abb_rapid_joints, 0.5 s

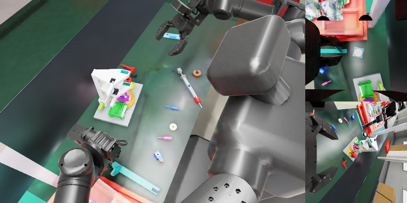R joints 33 -60 -38 -129 -37 45 54, 400 -315 190, 40 58 -71, 83 -56 0, 107. L joints -79 65 -94 -120 156 32 75, 344 191 89, 0 -1 -100, -3 -100 1, 37. Camera 101 321 886, 25 -46 -85, -88 -47 0
T_ROB_R: MoveAbsJ [33.4,-60.1,-38.3,-129.2,-36.9,45.0,53.8], vmax, fine, tool0;
T_ROB_R: g_MoveTo 107.4;
T_ROB_L: MoveAbsJ [-79.0,64.8,-93.8,-120.4,155.6,31.8,74.8], vmax, fine, tool0;
T_ROB_L: g_MoveTo 36.6;

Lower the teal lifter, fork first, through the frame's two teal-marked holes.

T_ROB_R: g_MoveTo 107.6;
T_ROB_L: MoveAbsJ [-74.8,62.7,-96.1,-116.8,149.0,30.9,69.8], vmax, fine, tool0;
T_ROB_L: g_MoveTo 37.6;
